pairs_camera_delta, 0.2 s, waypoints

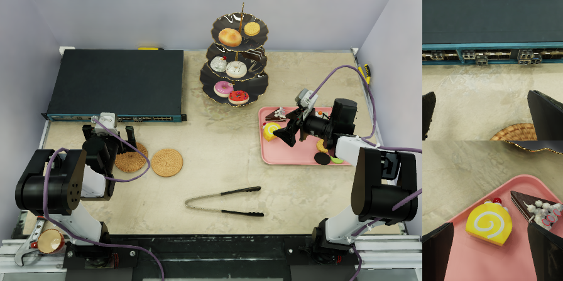R 226 -53 1011, -76 -33 56, 59 -70 39, 72. L -302 -30 1032, 0 -75 66, 100 3 4, 88. Camera 954, 1 -47 -88

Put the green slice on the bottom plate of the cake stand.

R: position x=+0 y=+1 z=+3 rotation rx=-0.7 ry=+0.5 rz=+0.1 grip=+1 | L: position x=+0 y=+0 z=+0 rotation rx=+0.1 ry=+0.0 rz=+0.0
